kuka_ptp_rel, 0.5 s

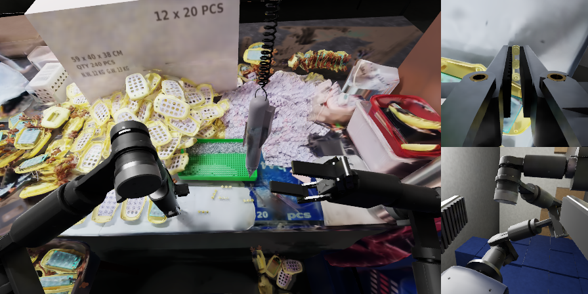R joints -83 83 100 -89 112 97 7, 421 -118 280, 1 97 25, 4 25 -97, 72. L joints -122 -98 147 -92 -25 115 6, 444 123 20, -1 1 -100, -95 -33 1, 6. Camera 262 -34 597, 57 5 -82, 4 -100 -4

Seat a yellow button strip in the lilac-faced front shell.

R: GRIP(74.8)
L: PTP_REL {A1 -2.27, A2 2.32, A3 -2.95, A4 -7.55, A5 -4.16, A6 7.01, A7 -1.30}
L: GRIP(2.3)
